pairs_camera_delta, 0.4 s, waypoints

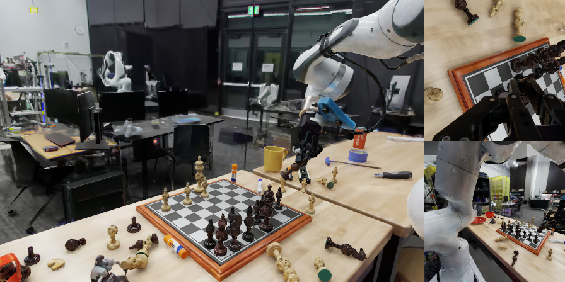R 264 57 777, -36 81 -46, -76 -54 -36, 14. Camera 412, 3 -97 -24

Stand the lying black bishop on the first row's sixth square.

position x=-47 y=+4 z=-44 rotation rx=-15.1 ry=+19.2 rz=-20.4 grip=-14
